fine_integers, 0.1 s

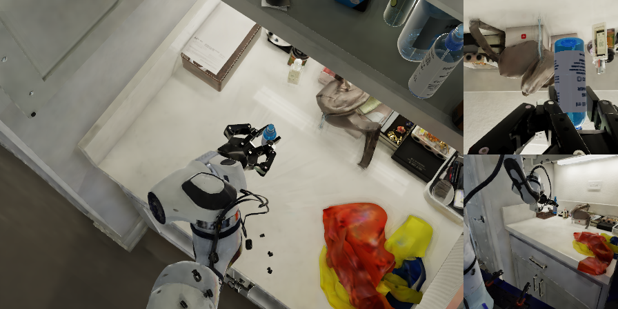R 687 -48 171, 76 -48 -44, 53 85 0, 31. Camera 225 -103 1539, 27 9 -96, 30 -95 0
68650,-4795,17061,5634,19653,-3525,3137

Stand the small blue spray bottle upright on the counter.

68485,-4427,9564,5722,19474,-3555,29
